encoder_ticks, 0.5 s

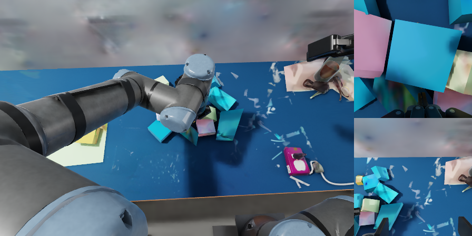R joints -72 -53 -113 -77 81 15, 372 -348 425, 48 -2 -87, -1 -100 2, 88. L joints -117 -107 -114 -49 90 -39, 402 -78 56, 0 0 -100, 19 -98 0, 0. Camera 61 -3 774, 45 -3 -89, -5 -100 1
1225,1449,764,1173,2965,2219,88,711,828,754,1490,3072,1605,0

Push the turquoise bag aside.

1225,1449,764,1173,2965,2219,88,732,796,778,1497,3070,1626,0
